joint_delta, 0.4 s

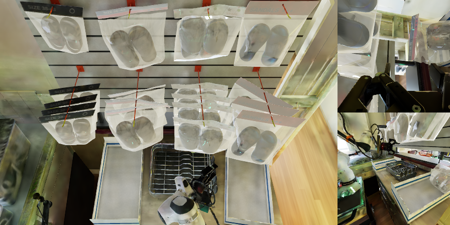R joints -9 -32 -4 -156 -125 138 37, 485 -207 369, 69 -72 -12, -18 -1 -98, 64. Camera -16 2 1504, 59 2 -80, 3 -100 0

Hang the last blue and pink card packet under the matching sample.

R497594398622413648546499
